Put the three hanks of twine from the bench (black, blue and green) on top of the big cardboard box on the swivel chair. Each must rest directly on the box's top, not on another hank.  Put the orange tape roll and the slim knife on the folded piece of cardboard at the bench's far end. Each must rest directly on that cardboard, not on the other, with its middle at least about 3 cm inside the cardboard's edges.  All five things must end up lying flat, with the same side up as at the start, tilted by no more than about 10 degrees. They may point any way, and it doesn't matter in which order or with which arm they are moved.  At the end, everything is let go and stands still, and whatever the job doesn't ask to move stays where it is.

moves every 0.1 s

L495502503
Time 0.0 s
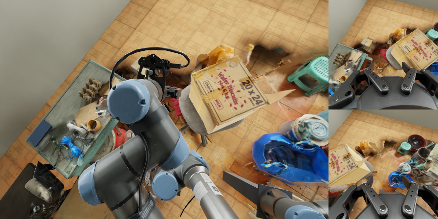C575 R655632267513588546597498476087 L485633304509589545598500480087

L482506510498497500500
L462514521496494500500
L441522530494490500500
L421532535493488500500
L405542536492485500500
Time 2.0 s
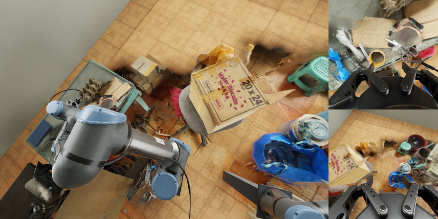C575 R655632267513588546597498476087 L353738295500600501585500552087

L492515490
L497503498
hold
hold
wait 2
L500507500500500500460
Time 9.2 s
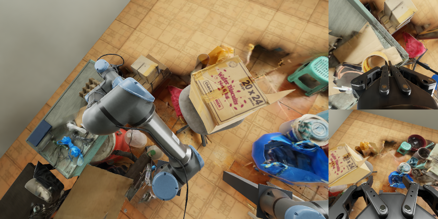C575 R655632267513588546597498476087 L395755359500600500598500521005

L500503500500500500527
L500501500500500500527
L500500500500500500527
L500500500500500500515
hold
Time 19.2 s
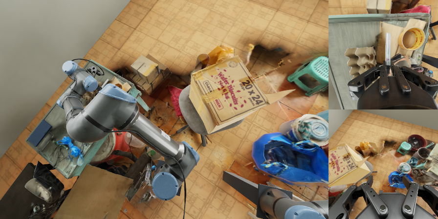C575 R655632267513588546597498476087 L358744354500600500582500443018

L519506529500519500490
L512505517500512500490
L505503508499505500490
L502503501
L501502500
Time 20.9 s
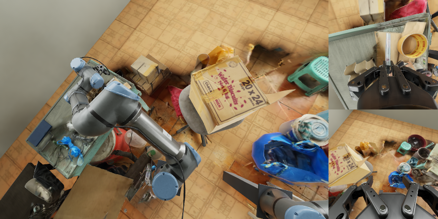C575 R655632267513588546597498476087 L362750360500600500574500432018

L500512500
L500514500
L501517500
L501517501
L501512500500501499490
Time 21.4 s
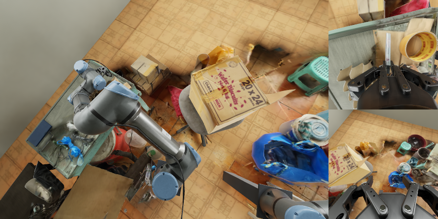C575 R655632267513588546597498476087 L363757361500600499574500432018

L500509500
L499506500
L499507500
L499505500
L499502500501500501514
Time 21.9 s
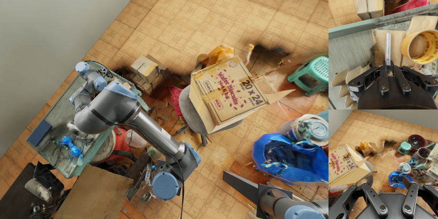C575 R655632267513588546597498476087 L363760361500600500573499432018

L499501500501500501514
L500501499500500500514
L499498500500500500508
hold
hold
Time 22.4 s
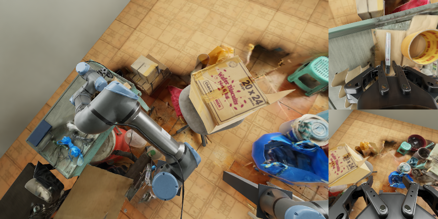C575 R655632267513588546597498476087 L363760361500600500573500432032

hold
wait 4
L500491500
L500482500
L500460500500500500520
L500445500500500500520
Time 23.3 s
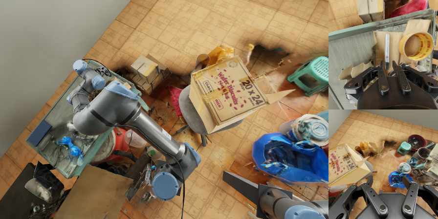C575 R655632267513588546597498476087 L363751360500600500573500432039

L499446500500500500519
L499460501500500500507
L500481501
L500491501
hold
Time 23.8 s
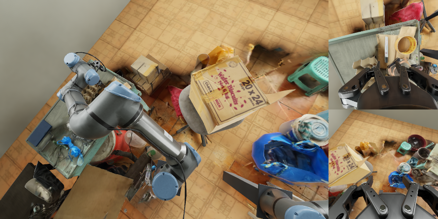C575 R655632267513588546597498476087 L362738361500600500573500432052

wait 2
L496500496500497500500
L482501483500491500500
L463502463500481500500
L446503442500471500500
L435503424500463500500
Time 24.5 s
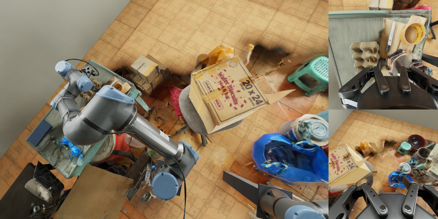C575 R655632267513588546597498476087 L349739346500600500588500453052

L429504408500456500500
L428504395500452500500
L432504386500449500500
L439504381500449500500
L448504381500450500500
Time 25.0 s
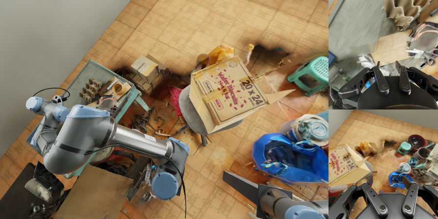C575 R655632267513588546597498476087 L318741298500600500596500527052

L459504386500453500500
L468503396500458500500
L478503411500465500500
L486502432500473500500
L493502457500483500500
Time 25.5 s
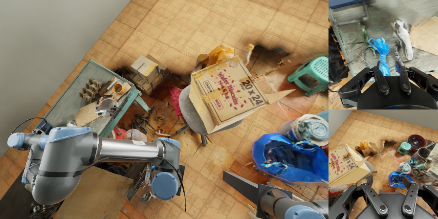C575 R655632267513588546597498476087 L306742257500600500566500575052

L497501481500492500500
L499501495
hold
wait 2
L500506500
L500512500
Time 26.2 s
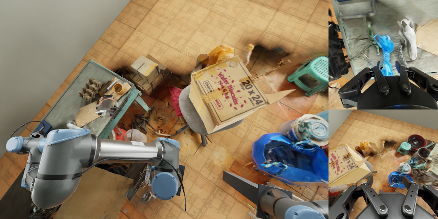C575 R655632267513588546597498476087 L305742254500600500562500578052

L501518500
L501519500
L501519500
L501516500
L501517500
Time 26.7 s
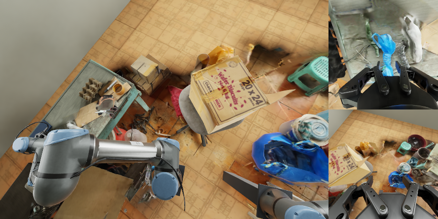C575 R655632267513588546597498476087 L305749254500600500562500578052

L501517500
L501519500500499500500
L502519500
L502520500
L501517500
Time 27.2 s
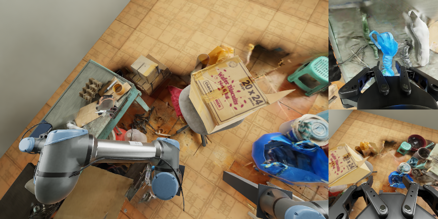C575 R655632267513588546597498476087 L305757254499600500562500579052

L501513500
L501511500
L501508500
L501507500
L501504500
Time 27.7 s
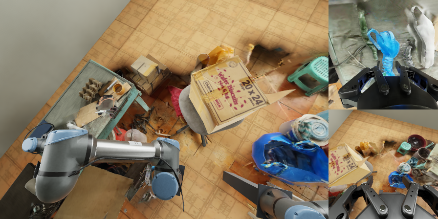C575 R655632267513588546597498476087 L305760254499600500562500579052

L501504500
L500503500500499499460
L500503500500499499460
L501502500500500499460
L501502500500500500460
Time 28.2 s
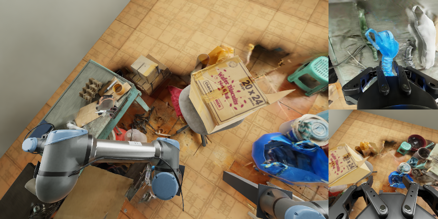C575 R655632267513588546597498476087 L305760254500600500561500579039

L501502500500500500460
L501502500500500500460
L501502500
L501502500
L502502500
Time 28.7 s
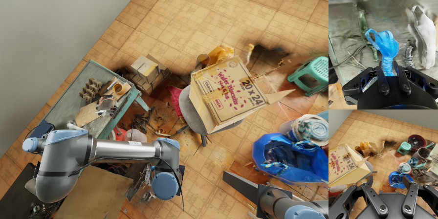C575 R655632267513588546597498476087 L305760254499600500562500579039

L502502500
L502493500
L502484500
L501460500
L499443500
L500431505
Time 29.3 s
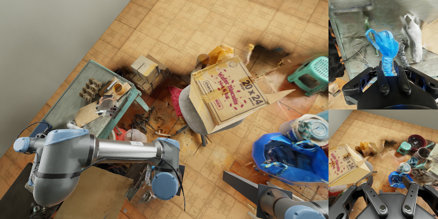C575 R655632267513588546597498476087 L306746254500600500562500579039

L501432511
L504436523
L506441531
L508444537
L509445538
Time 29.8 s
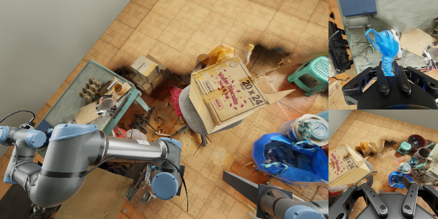C575 R655632267513588546597498476087 L308720266500600500562500579039

L509445539
L509446540
L509445540
L509445540
L508454533
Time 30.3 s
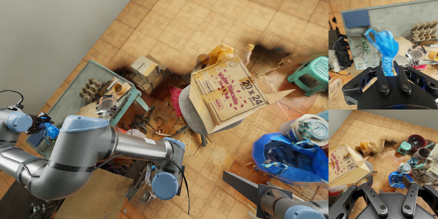C575 R655632267513588546597498476087 L313696284500600500562500579039

L506463527
L503479514
L501489506
L500498500
L500498500
L500498500
L500498500
L500498500
hold
L503498505
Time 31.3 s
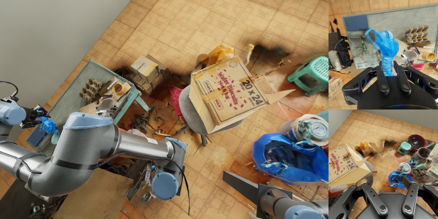C575 R655632267513588546597498476087 L314689289500600500561500579039

L511498519500504500490
L525497540500509500490
L541496561500515500490
L558495578500520500490
L574493590500524500490
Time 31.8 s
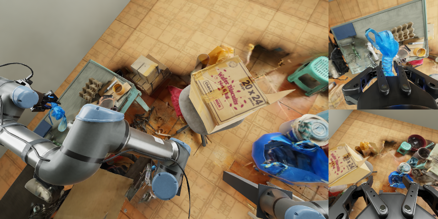C575 R655632267513588546597498476087 L327687308500600500573500568039

L592492599500528500490
L610491602500530500490
L576495565500520499490
L587495562500522499490
L609494567499527500490
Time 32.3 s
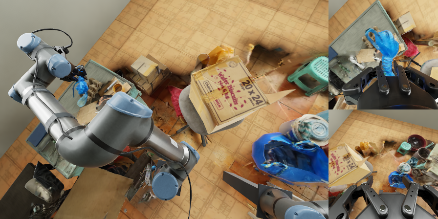C575 R655632267513588546597498476087 L371684348500600500595500532039

L598495559500524500490
L605494550500524500490
L625494547500528500490
L613494541500525500490
L614494529500525500490
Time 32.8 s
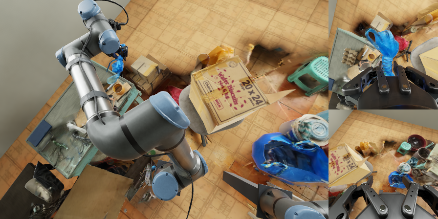C575 R655632267513588546597498476087 L423680370500600500600500491039

L631494522500529500490
L617495519500526500490
L613495506500525500490
L625495496500527500490
L613495495499524500490
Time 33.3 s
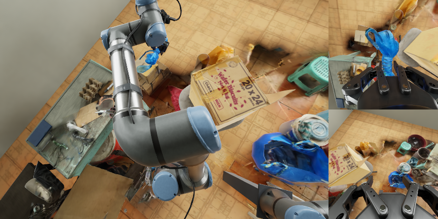C575 R655632267513588546597498476087 L480677375500600500587500450039

L603495486500523500490
L609495476499525500490
L643495462500533500490
L625495455500530500490
L607496452500527500490
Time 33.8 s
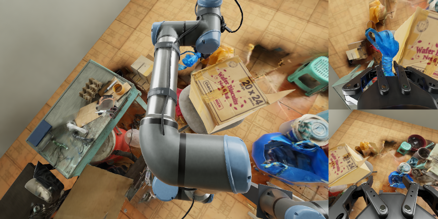C575 R655632267513588546597498476087 L532675360500600500559500419039

L589496454500523500490
L570498460500518500490
L550499468500514500490
L530500480500509500490
L512500491499504500490
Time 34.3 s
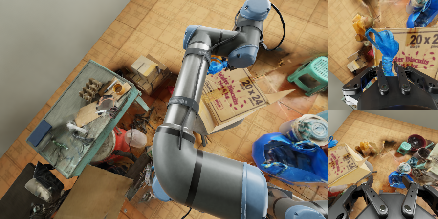C575 R655632267513588546597498476087 L557673346500600500538500408039

L503501497
hold
L500502500
L500502500
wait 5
L500507500
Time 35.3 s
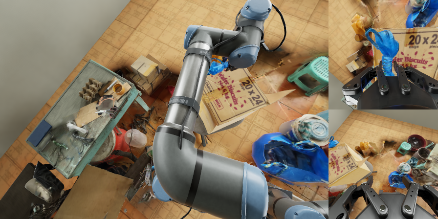C575 R655632267513588546597498476087 L558674345500600500538500407039

L500512500
L499517500
L499516500
L499517499500499500490
L500516499
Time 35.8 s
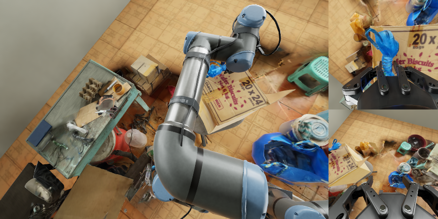C575 R655632267513588546597498476087 L557680345500600499538500407039

L500514499
L500510500
L500508500
L500507500
L500506500
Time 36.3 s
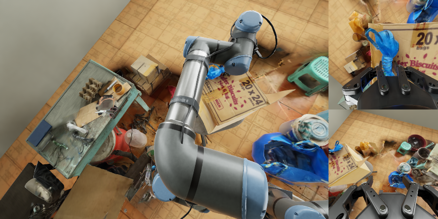C575 R655632267513588546597498476087 L557685345500600499538500408039

L500503500500500500514
L500501500500500500514
L500500500500500500514
L500500500500500500510
hold
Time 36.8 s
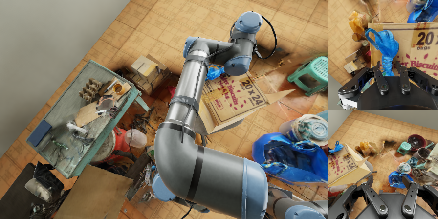C575 R655632267513588546597498476087 L557686345500600499538500408053

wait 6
L500491500
L500482500
L498459501
L496442502
L489437507501500500489
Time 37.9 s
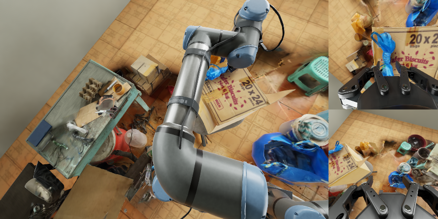C575 R655632267513588546597498476087 L556671345500600499538499408053

L483444510501500500489
L479457512501500500489
L480464510
L488480506
L495489502
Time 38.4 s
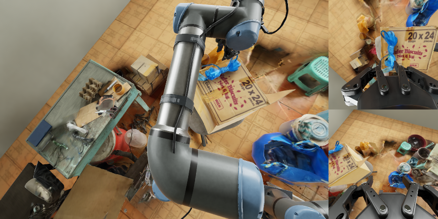C575 R655632267513588546597498476087 L549656350500600500538500408042

L500497500
L500497500
L500498500
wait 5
L496501503500498500500
L484506511500495500500
L464514522500489500500
L442524533500483500500
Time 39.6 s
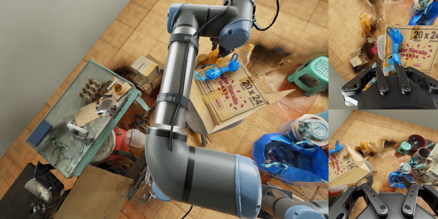C575 R655632267513588546597498476087 L541658355500600501546500411042

L421532539499477500500
L401539542499472500500
L381545540499468500500
L363550533500464500500
L408534518500476500500
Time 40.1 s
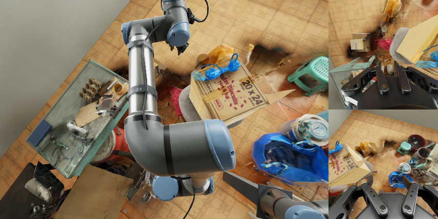C575 R655632267513588546597498476087 L492675372500600500581500441042

L399537509500475500500
L378544501499470499500
L390539499499473499500
L389540487499471499500
L373546473500467500500
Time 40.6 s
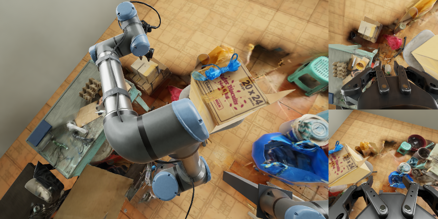C575 R655632267513588546597498476087 L445691371500600500598500479042

L387540474500471500500
L391541461500471500500
L380546444499466500500
L393541448499470500500
L404540439499471500500
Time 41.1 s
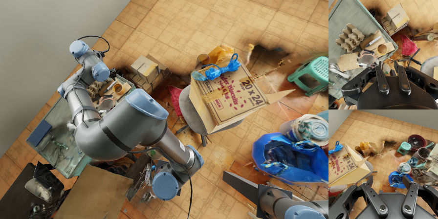C575 R655632267513588546597498476087 L393710352500600500596500528042

L401544422500468500500
L412539430500472499500
L425536426500474499500
L427538414500471499500
L436534422500474500500
